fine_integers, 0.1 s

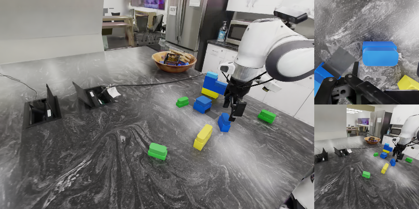R 394 -5 82, 0 -1 -100, -46 89 0, 88. Camera 382 576 464, 43 -69 -57, -83 -55 4
39419,-535,8233,7419,-30480,93,8755

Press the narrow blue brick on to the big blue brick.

39578,-1519,5748,7433,-30488,64,8820
